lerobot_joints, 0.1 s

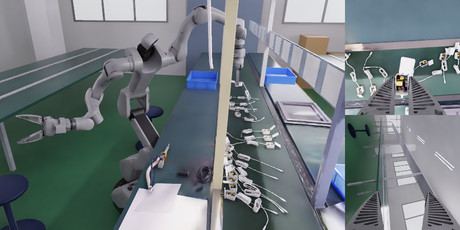R joints -103 -8 34 -135 -34 -70 -34, 46 -789 266, 0 -98 18, -13 18 98, 119. L joints -106 2 -122 -100 25 -53 41, 274 573 320, 5 5 -100, -63 77 1, 35. Base. Head 32 44. Camera 1408 -884 822, -73 56 -39, 61 79 0
{"right_j1.pos": -102.7, "right_j2.pos": -8.0, "right_j3.pos": 34.0, "right_j4.pos": -134.9, "right_j5.pos": -34.3, "right_j6.pos": -69.8, "right_j7.pos": -33.9, "right_grip.pos": 99, "left_j1.pos": -106.0, "left_j2.pos": 1.9, "left_j3.pos": -121.5, "left_j4.pos": -100.0, "left_j5.pos": 24.9, "left_j6.pos": -53.0, "left_j7.pos": 41.3, "left_grip.pos": 29, "forward.pos": 0.0, "left.pos": 0.0, "turn_left.pos": 0.0, "pan.pos": 32.0, "tilt.pos": 43.7}

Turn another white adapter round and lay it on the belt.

{"right_j1.pos": -102.7, "right_j2.pos": -8.0, "right_j3.pos": 34.0, "right_j4.pos": -134.9, "right_j5.pos": -34.3, "right_j6.pos": -69.8, "right_j7.pos": -33.9, "right_grip.pos": 99, "left_j1.pos": -109.3, "left_j2.pos": 3.1, "left_j3.pos": -124.9, "left_j4.pos": -101.5, "left_j5.pos": 34.9, "left_j6.pos": -48.0, "left_j7.pos": 43.5, "left_grip.pos": 24, "forward.pos": 0.0, "left.pos": 0.0, "turn_left.pos": 0.0, "pan.pos": 31.9, "tilt.pos": 43.5}
